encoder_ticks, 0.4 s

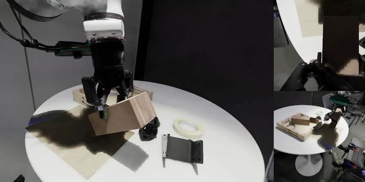R joints 7 -14 -24 -141 -24 128 95, 426 -185 133, -2 -23 -97, 100 -10 0, 64. Camera 181 -375 313, 82 45 -36, 51 -85 12
2126,1891,1770,446,1770,3509,3124,64

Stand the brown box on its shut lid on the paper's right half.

2129,1912,1795,435,1719,3521,3185,24
